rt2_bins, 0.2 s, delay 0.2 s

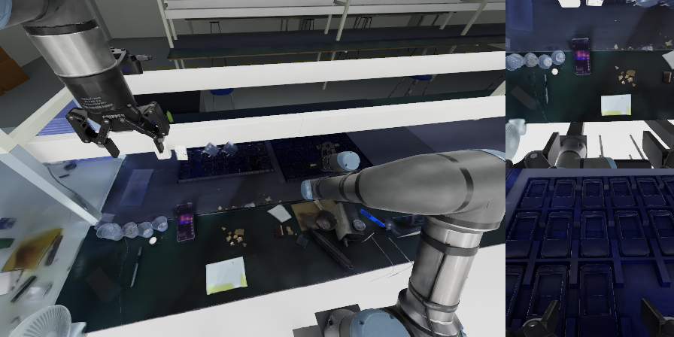R 694 -448 47, 65 1 -76, 2 -100 0, 87. L 377 190 518, -1 0 -100, -1 -100 0, 88. Camera 54 0 786, 67 -11 -74, -16 -99 0

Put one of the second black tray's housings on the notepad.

0 129 128 127 128 128 128 1 128 128 128 128 128 128 0
